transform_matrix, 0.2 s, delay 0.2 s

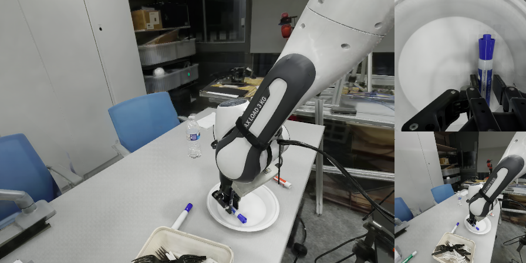R 559 -38 22, 0 0 -100, 40 92 0, 26. Camera 358 397 527, 52 -73 -44, -83 -55 -8
matrix: -0.917 0.400 0.000 0.559 0.400 0.917 0.002 -0.038 0.001 0.001 -1.000 0.022; gripper: 0.026

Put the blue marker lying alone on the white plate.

matrix: -0.875 0.484 0.000 0.568 0.484 0.875 0.000 -0.028 0.000 0.000 -1.000 0.075; gripper: 0.055
